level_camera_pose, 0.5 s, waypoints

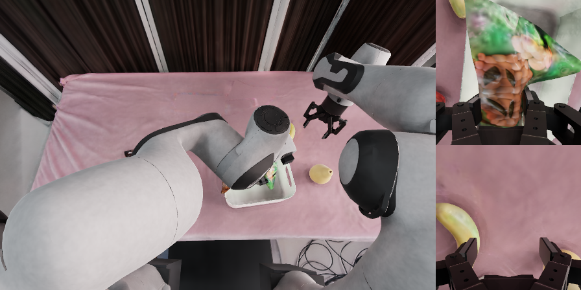R 356 787 396, -23 93 -30, 80 0 -60, 68. L 98 708 215, 1 100 -1, 32 -1 -95, 33. Camera 874, -1 92 39, 100 1 0
R589697349477593470580500440068 L525677304501600499532499405033

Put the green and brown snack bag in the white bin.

R589697349477592470580500440068 L534677303500600500535500406000
